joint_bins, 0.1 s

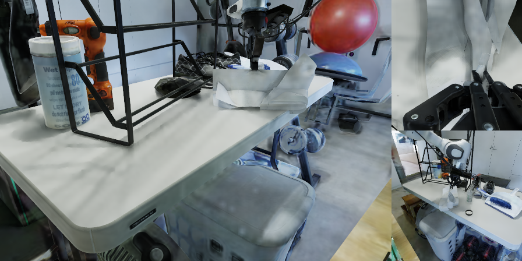R joints 2 25 -14 -97 15 104 -70, 580 -58 114, -26 21 -94, -74 58 34, 9. Camera 64 648 280, 68 -60 -42, -66 -75 1

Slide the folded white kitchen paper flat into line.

128 128 128 128 128 128 128 0
